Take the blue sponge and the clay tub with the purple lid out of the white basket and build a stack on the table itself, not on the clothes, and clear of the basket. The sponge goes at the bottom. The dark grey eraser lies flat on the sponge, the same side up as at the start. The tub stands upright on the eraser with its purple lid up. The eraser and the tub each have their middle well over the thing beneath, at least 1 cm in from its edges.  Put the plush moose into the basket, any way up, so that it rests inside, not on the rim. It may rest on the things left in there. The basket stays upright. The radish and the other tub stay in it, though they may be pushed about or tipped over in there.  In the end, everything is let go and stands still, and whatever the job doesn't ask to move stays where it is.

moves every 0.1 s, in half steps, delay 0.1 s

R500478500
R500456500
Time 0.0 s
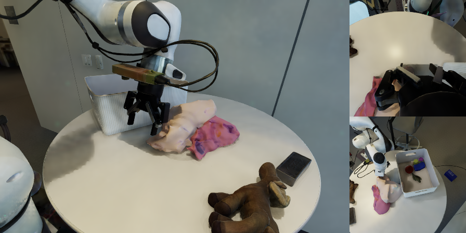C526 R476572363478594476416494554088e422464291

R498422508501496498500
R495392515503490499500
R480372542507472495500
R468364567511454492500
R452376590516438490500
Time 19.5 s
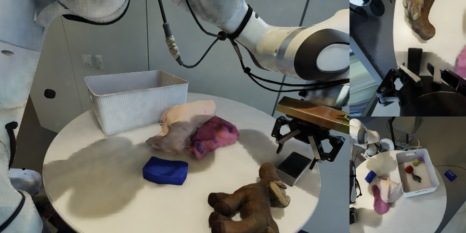C526 R584583342498600500436499577076e471484322

R516540503500504496500
R518522504
R518510504
R520506505
R519506502
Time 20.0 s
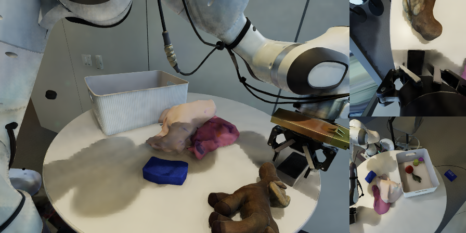C526 R584587343498600500436499577076e472485323

R516508503
R514508502
R511506501
R509502500
R508498502
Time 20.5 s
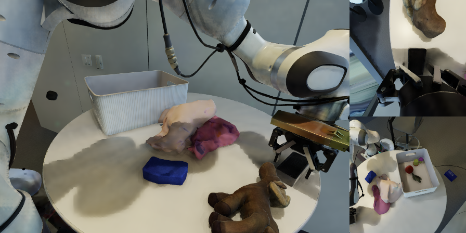C526 R585588343500600500437500578076e473485323

R506496501
R503496499
hold
hold
R497500496
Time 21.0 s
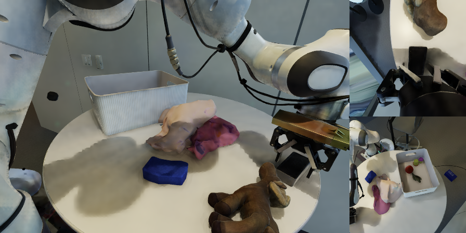C526 R586588343500600500437500578076e473486323

R496500498
hold
hold
hold
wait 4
R500498500500500500460
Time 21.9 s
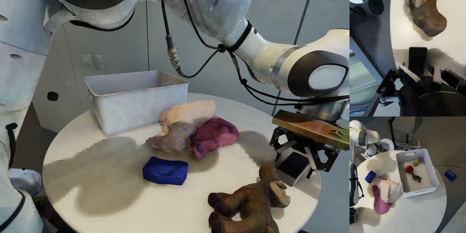C526 R586588343500600500437500578076e473486323

R500498500500500500460
R500498500500500500460
R500500500500500500460
R500500500500500500460
R500500500500500500460
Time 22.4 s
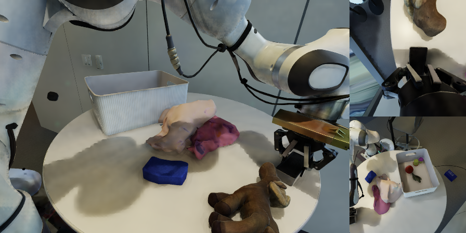C526 R586587343500600500437500578045e473486323

R498478499500500500460
R498454499500500500460
R492404503500504500490
R483362507500508500490
R451344510501518498490
